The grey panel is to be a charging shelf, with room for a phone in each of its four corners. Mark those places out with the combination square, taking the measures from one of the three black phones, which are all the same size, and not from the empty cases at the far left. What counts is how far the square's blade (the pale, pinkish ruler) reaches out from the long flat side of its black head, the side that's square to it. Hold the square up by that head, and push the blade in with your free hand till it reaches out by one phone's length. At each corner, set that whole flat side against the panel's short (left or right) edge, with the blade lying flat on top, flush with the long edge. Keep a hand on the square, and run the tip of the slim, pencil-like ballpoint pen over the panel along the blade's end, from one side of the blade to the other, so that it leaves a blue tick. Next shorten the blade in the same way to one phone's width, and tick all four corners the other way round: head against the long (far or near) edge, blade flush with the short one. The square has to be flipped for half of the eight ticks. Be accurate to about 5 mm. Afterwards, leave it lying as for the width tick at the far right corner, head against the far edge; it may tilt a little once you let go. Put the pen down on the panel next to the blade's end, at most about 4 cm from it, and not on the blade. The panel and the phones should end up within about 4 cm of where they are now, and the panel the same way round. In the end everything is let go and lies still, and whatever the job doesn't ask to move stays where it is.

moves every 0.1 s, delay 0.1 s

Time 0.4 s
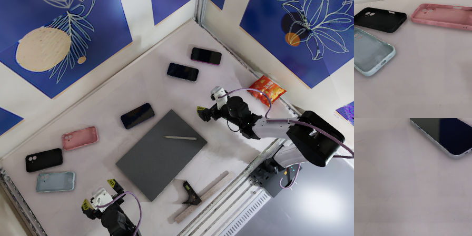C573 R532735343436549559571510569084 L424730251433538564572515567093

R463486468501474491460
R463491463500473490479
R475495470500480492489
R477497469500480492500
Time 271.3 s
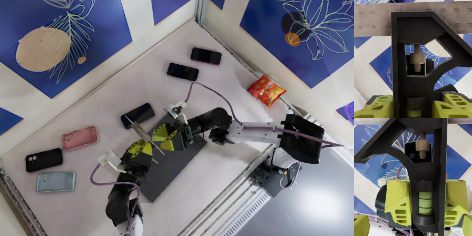C573 R485672284413475457455576546066 L479669286546472584543424451028

R487505504499505497500
R488507505499505497500
R489508506499505497500
R490508508499505497500
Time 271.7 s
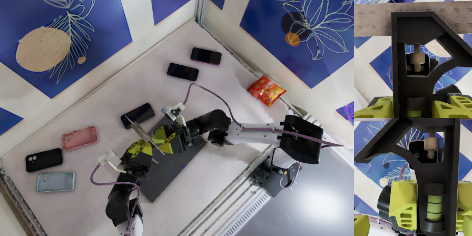C573 R484671282414474457454576546066 L479669286546472584543424451028

R491507509499505497500
R492506508500505497500
R492506508500505497500
R493506507500504497500
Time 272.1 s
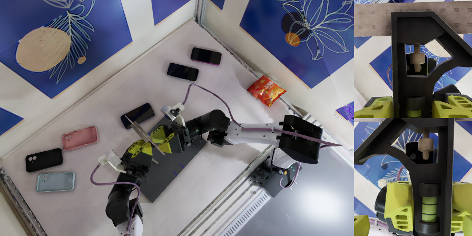C573 R483671282413474458455576546066 L479669286546472584543424451028

R495505505500503498500
R497504503
R499502501
hold
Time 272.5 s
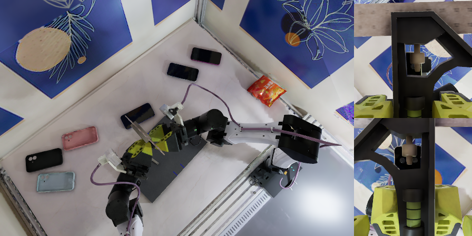C573 R482673284411476461459578548066 L479669286546472584543424451028

hold
hold
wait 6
R501499499500499500460
R501499499500499500460
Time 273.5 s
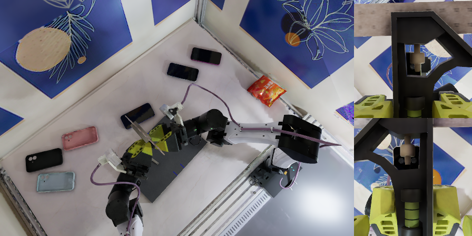C573 R481673284411476461459578548057 L479669286546472584543424451028

R501499499500499500460
R501499500500499500473
R501499499500499500475
R501499499500499500475
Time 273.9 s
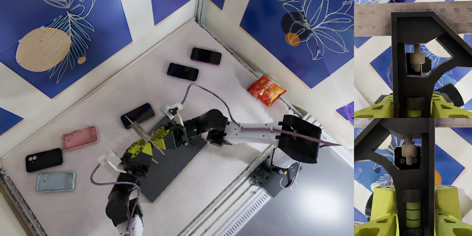C573 R481673284411476461459577548026 L479669286546472585543424452028

R501499499500499500475
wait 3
L500499500500500500524
L500500500500500500524
L500500500500500500521
R501495501 L499505502
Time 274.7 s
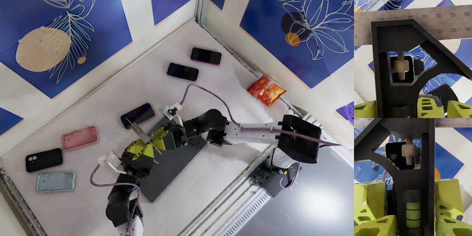C573 R481674284411478460460579547026 L480667285546471584543425450050

R501494501 L499505502
R501494501 L499505502
R501494500 L499505502
R502494500 L499505502
R502494500 L499505502
R505494503 L496505499
R508494506 L493505496
R512497508502500502490 L490507494497499500500
